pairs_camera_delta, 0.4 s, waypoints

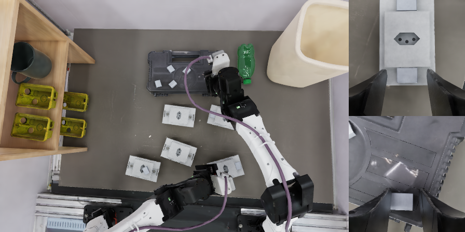R 149 -138 792, -20 -62 76, 94 -33 -2, 36. L 147 211 755, 80 -16 58, 28 95 -12, 50. Camera 861, -6 -11 -99

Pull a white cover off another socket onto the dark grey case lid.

R: position x=-2 y=-2 z=-15 rotation rx=+0.4 ry=-0.3 rz=-0.3 grip=-1 | L: position x=+0 y=+0 z=+0 rotation rx=+0.1 ry=+0.1 rz=+0.0 grip=+1
